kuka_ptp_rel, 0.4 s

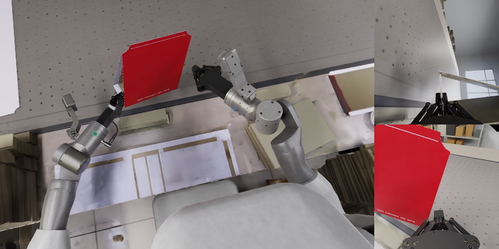R joints -2 13 -16 -119 10 37 11, 489 -52 217, 82 51 -25, 53 -85 -1, 0. L joints 3 39 11 -99 -118 26 5, 498 164 138, 75 -62 -21, 7 -25 97, 2. Camera 128 52 840, 31 -7 -95, -22 -98 0

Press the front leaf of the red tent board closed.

R: PTP_REL {A1 3.95, A2 -3.03, A3 -1.30, A4 4.41, A5 -1.47, A6 0.67, A7 -2.64}
L: PTP_REL {A1 -17.73, A2 -4.15, A3 8.15, A4 16.85, A5 3.08, A6 10.77, A7 -1.02}
L: GRIP(0.0)
